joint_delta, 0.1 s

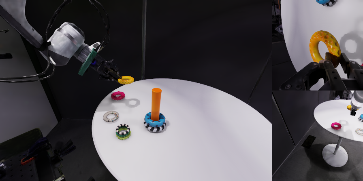R joints 12 11 9 -128 -76 132 35, 597 85 175, 52 -56 -65, -46 46 -76, 24. Camera 252 -417 428, 60 64 -48, 72 -69 -2

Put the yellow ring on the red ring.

R524543509527467484542476
